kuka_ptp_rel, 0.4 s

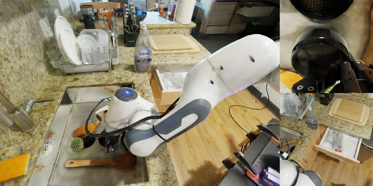R joints 33 63 12 -75 -9 154 -17, 579 553 -110, 15 27 -95, -87 50 0, 6. Camera 263 614 504, 58 -44 -68, -59 -80 2

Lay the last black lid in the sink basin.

PTP_REL {A1 -0.19, A2 1.13, A3 0.26, A4 1.02, A5 0.20, A6 -0.15, A7 -0.39}
GRIP(30.7)
